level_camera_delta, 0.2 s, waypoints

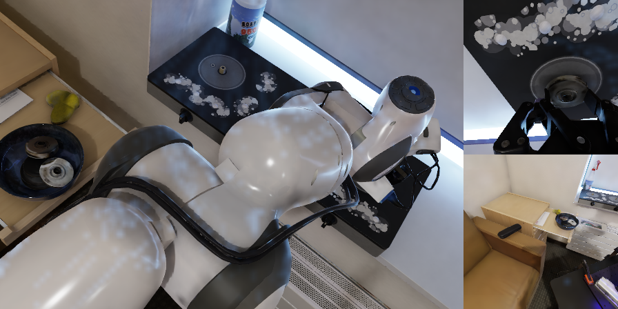R 457 768 530, 29 93 24, -63 0 77, 60. Camera 885, 15 82 56, 98 -18 0

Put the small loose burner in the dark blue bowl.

R487460499500500500460
